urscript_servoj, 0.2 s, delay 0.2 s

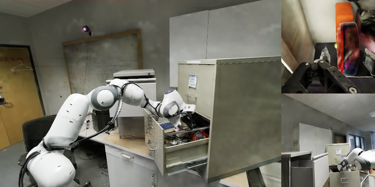R joints -3 36 -29 -90 6 151 19, 716 -392 300, 34 -40 -85, 73 68 -2, 66. Camera -173 -562 784, 81 54 -23, 55 -84 -5
servoj([-0.0554, 0.6212, -0.5012, -1.5665, 0.0987, 2.6375, 0.3388])
rq_move(64)

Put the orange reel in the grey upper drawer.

servoj([-0.1071, 0.6880, -0.4598, -1.5049, 0.1370, 2.6671, 0.3196])
rq_move(65)
